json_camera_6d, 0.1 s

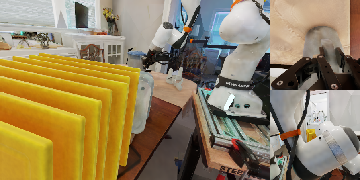R 84 -179 1020, -31 59 75, -87 14 -48, 26. Camera 420, 7 -91 -41
{"arm": {"position": [0.084, -0.179, 1.020], "rotation": [0.383, 0.798, -0.465, -0.868, 0.140, -0.476], "gripper": 0.026}}

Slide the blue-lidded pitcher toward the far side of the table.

{"arm": {"position": [0.073, -0.186, 1.026], "rotation": [0.397, 0.788, -0.471, -0.865, 0.150, -0.478], "gripper": 0.000}}
